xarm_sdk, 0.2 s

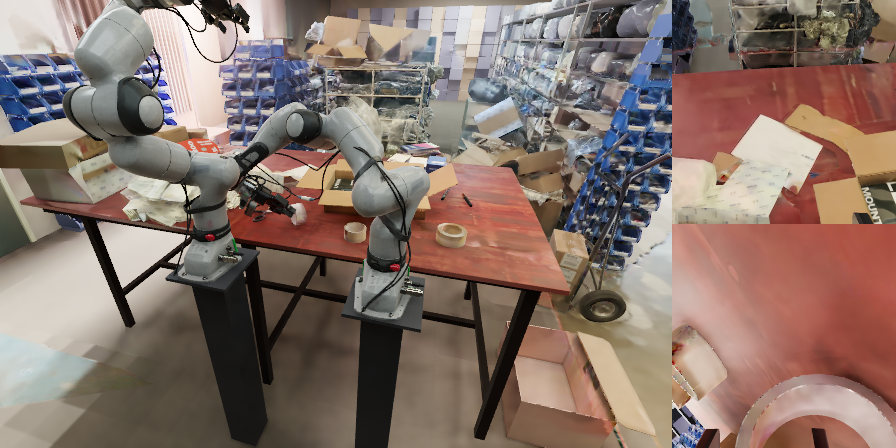R 286 128 71, 15 -84 -53, 53 52 -67, 48. L 319 300 727, 79 -5 -61, -6 -100 0, 89. Camera -865 -387 703, 84 24 -48, 27 -96 0
right.set_servo_cartesian([286.5, 127.9, 70.7, -128.1, 31.3, 168.3])
right.set_gripper_position(459)
left.set_servo_cartesian([319.0, 300.3, 727.4, 179.6, -52.1, -2.9])
left.set_gripper_position(845)

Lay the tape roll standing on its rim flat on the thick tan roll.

right.set_servo_cartesian([290.0, 103.8, 67.8, -129.8, 32.8, 166.9])
right.set_gripper_position(465)
left.set_servo_cartesian([319.3, 300.3, 727.2, 179.5, -52.1, -2.8])
